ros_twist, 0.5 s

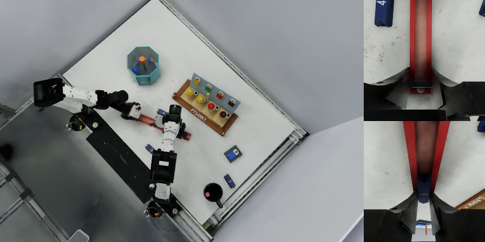R 293 -128 26, 2 0 -100, 91 42 2, 19. L 193 100 20, 31 -70 -64, -91 -41 0, 40. Camera 116 -321 1487, 15 16 -98, 72 -70 0

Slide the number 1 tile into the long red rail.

right_twist: {linear: {x: -0.013, y: 0.026, z: -0.002}, angular: {x: -0.02, y: -0.01, z: 0.00}}
right_gripper: {position: 0.000}
left_twist: {linear: {x: 0.000, y: 0.000, z: 0.000}, angular: {x: 0.00, y: 0.00, z: 0.00}}
left_gripper: {position: 0.000}
